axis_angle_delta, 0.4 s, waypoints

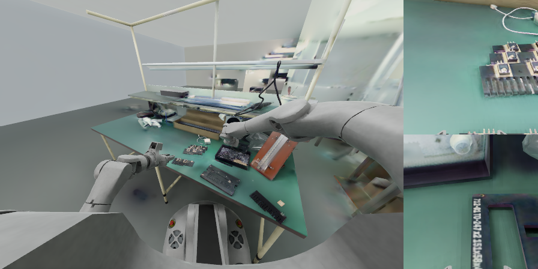R 532 -234 42, 62 -34 -71, -49 -87 0, 33. L 345 234 81, 81 -23 -54, -28 -96 0, 33. Base. Camera -239 24 582, 87 0 -50, 0 -100 0

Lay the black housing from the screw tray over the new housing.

right position: 0.0 -0.2 0.0; rotation: -0.96 0.27 0.06 0.7; gripper: 0.0
left position: -0.1 0.0 -0.1; rotation: 0.29 0.83 -0.48 0.4; gripper: 3.4
base: -0.1 0.0 -0.1
